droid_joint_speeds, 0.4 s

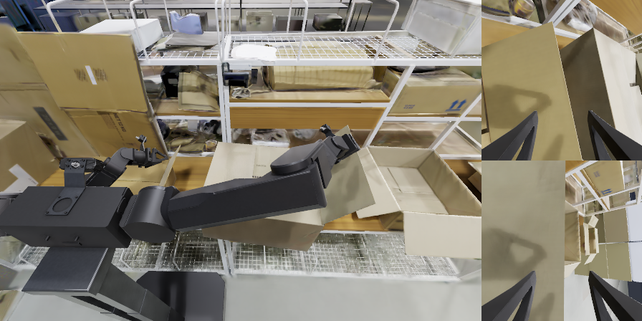R joints -2 112 35 -70 -65 -3 23, 323 -827 476, 47 -74 -48, -7 -57 82, 57. L joints 38 -13 -49 120 62 63 -57, 416 -38 325, 48 -66 -58, -23 -73 64, 54. Camera -268 -427 1014, 70 2 -71, 2 -100 -1

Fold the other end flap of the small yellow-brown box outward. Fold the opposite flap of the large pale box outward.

[0.00, 0.00, 0.00, -0.01, 0.00, -0.01, 0.00, 0.43, -0.02, 0.00, 0.06, -0.01, -0.11, -0.13, -0.01, 0.45]
